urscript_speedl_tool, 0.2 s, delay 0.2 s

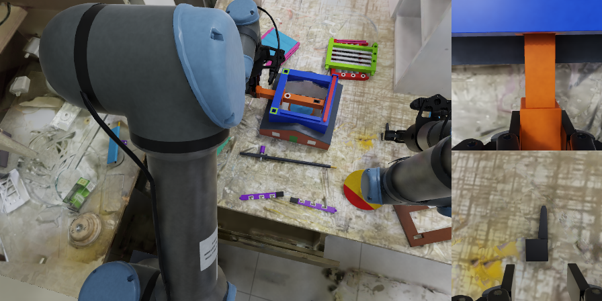R 388 820 374, -4 89 45, 99 10 -12, 41. L -9 802 557, 6 100 -2, -32 1 -95, 29. Camera 885, -12 91 40, 99 13 0

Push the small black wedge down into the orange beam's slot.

speedl(in_tool([0.000, 0.000, 0.000, 0.00, 0.00, 0.00]), a=5) # right
rq_move(136) # right
speedl(in_tool([0.005, -0.001, 0.002, 0.00, 0.00, 0.00]), a=5) # left
rq_move(255) # left
